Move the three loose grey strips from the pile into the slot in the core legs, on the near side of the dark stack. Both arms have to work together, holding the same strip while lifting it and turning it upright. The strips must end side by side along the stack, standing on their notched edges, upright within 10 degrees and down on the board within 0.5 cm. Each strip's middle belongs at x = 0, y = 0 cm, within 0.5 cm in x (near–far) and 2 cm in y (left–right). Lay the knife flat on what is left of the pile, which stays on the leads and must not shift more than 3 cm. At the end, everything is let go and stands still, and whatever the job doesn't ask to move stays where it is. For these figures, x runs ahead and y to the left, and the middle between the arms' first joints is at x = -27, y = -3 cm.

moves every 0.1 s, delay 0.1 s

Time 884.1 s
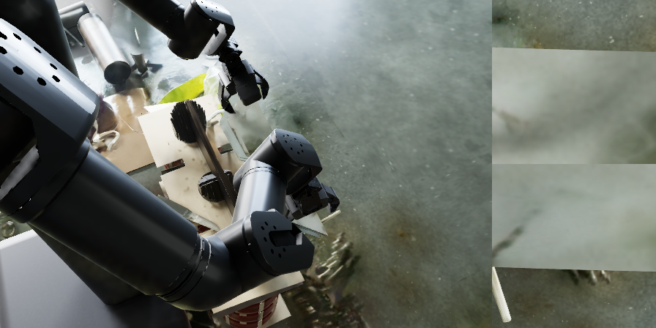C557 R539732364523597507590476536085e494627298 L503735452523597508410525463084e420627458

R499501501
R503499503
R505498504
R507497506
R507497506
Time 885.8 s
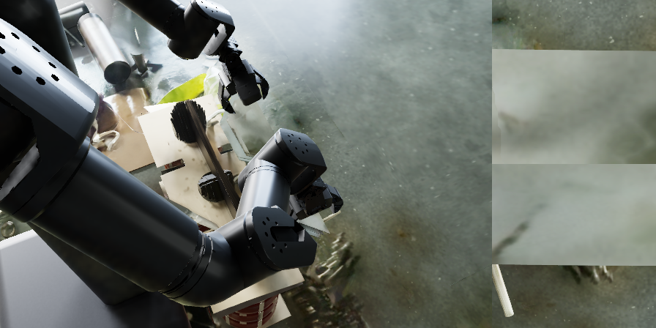C557 R541733364523597507590476536085e495626300 L503735452523597508410525463084e420627458

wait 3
R501500501 L501500500
L502499501
R501499498 L501499502
R501499495 L499498504
R499498497498500504500 L499497501498500504500
R497498497496500508500 L499496497497500507500
R494501506495501510500 L505498491496500510500
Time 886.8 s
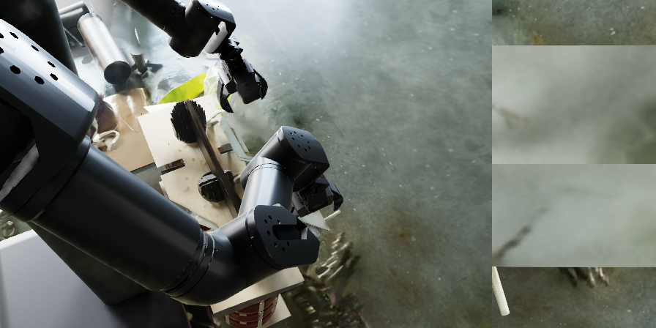C557 R540731365519598507591480537085e496626301 L502735452519598506409520463084e422627458

R490504510494501511500 L505501486495500511500
R492504509495500509500 L507500490497501508500
R495505503496501507500 L504501493498500507500
R494506501496501507500 L503502492498500508500
R494505501496501507500 L503502492498500507500
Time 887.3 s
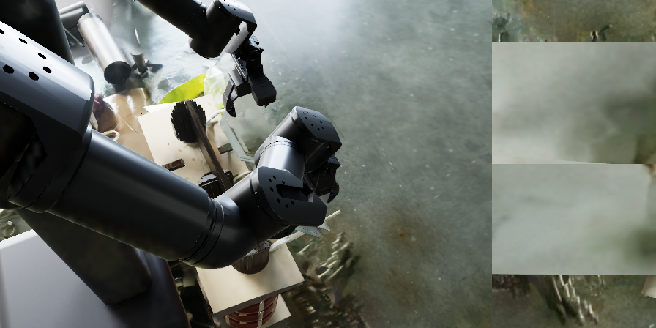C557 R536732371502600500592498538085e498624312 L503735445502600499407501463084e432626452

R496504500496501506500 L503501495498500505500
R497504499497501504500 L502501497498500504500
R497505498496501506493 L501502497498500506494
R496507497495501508493 L500503496497500508494
R498506497495501508494 L501503496497500508495
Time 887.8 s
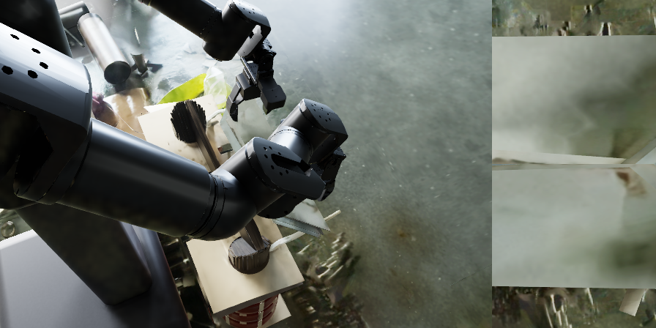C557 R533734374490599495592511538082e497623322 L504737442491599493408489463082e440625446

R500504495497502505500 L501502501499500505500
R503502493 L501500503
R501502493 L500499503
R501501495
R501501495
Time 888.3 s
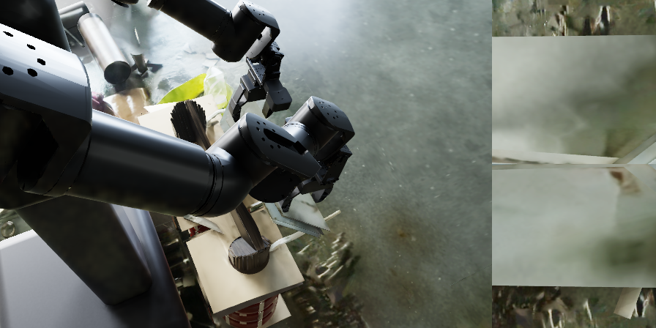C557 R532735374484598493591517537078e495622330 L504738441485598492408483464079e446624439

R500502495
R501501495
R500501496
hold
hold
hold
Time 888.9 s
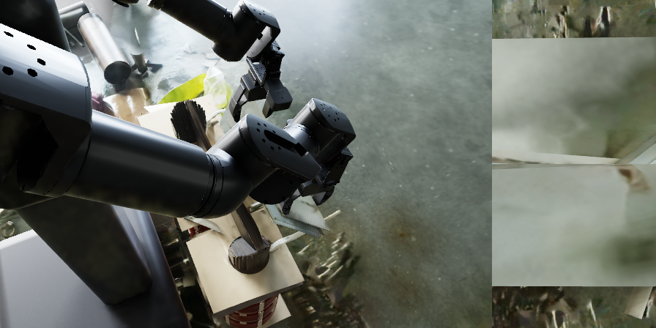C557 R532735373484598492592518536078e495622329 L504738441485598492408483464079e446624439

hold
R498500500500500500493 L499500499500500500492
R496501498500500500493 L497501499500500500492
R495501497500500500487 L494501499500500500486
R495501497500500500490 L492502498500500500489
R497499498500499499485 L494501498501500499485
R498498499500499498487 L496500499501500498488
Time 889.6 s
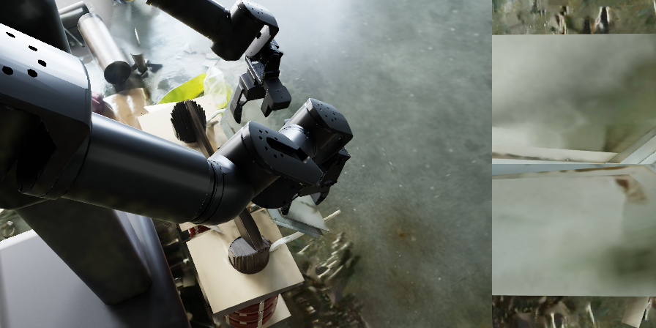C557 R531735373484598492592518536067e496622326 L503736441485599492408483463066e444624442

R499498499501499497485 L498499499501500497485
R500497499501500497486 L498499500501500497488
R500496500501500497483 L499498500501500497484
R500496500501499496485 L499497500502500497486
R500495500502499496482 L499496500502500497483
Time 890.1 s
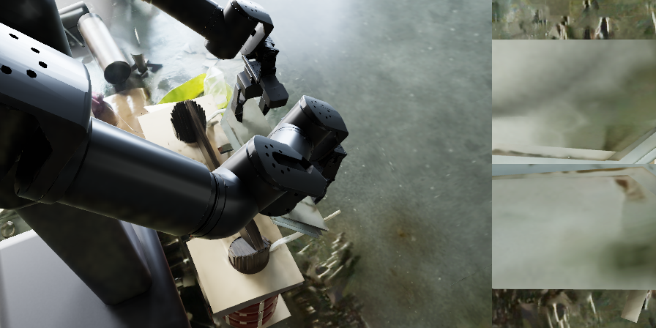C557 R531732373489599494592512536056e498623321 L504734441490599494408489463054e439624447

R500495500502500497484 L499496499501500497486
R500494500501500497481 L499496499501500496483
R500494500501499496484 L498495499502500496486
R499493500501499496481 L497494499502500497483
R498492499501500497484 L498494499501501497486
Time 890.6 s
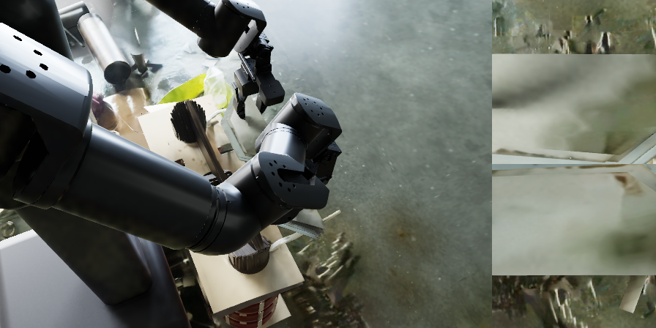C557 R532729373496600496593505537040e499622315 L504731441496600497408495462038e435624452

R497492499501500497481 L497493499501501497483
R498492499501500497484 L497492498501500497486
R497491499501499498481 L495492498500500498482
R495489499501499499483 L494491497500500499485
R492488498501500499482 L491490496500500499483
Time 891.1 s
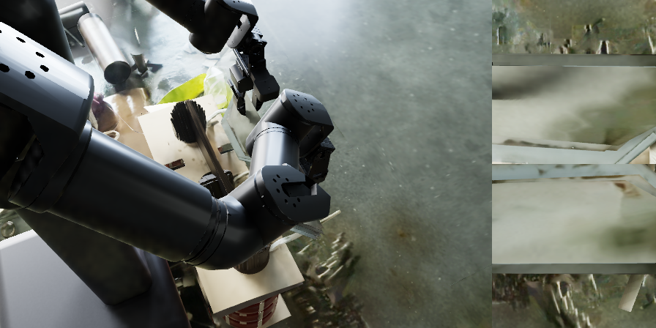C557 R530724372499600498593501537025e500622310 L503726441501600498407500463023e430624457

R490488496500500499485 L489489495500500500486
R486488495500499500488 L485489494500500500489
R483488493500499500491 L482489492500500499492
R483487493 L481489492
R483487494 L482488492
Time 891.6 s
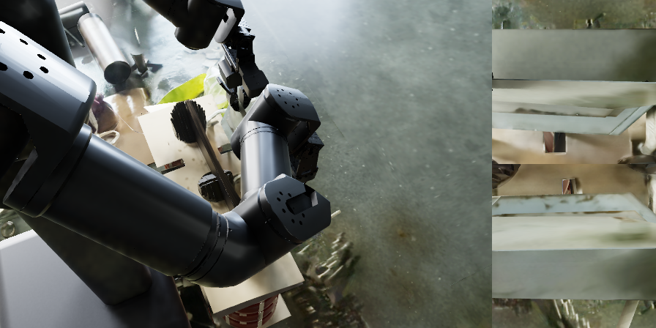C557 R524718370500600498593501537007e500621304 L496720438501600498407500462007e424622461

R489490496 L488491494
R494493498 L493494496
R498496499500500499496 L496497499500500500496
R500498500 L498499500
R501492500 L498493500
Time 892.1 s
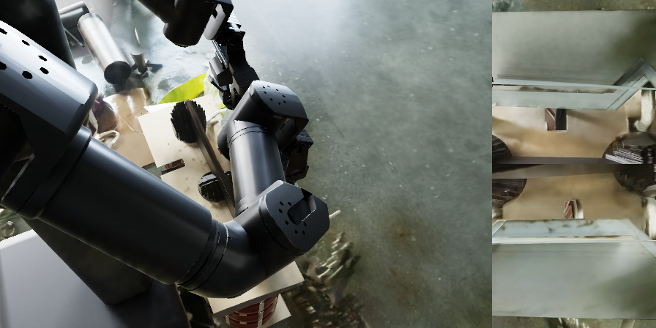C557 R519714368500600498593501537001e501620300 L492716436501600498407500462002e421621464

R500485499 L498486500
R502488500 L501489501
R503495501 L502496502
R502499500
R502499500
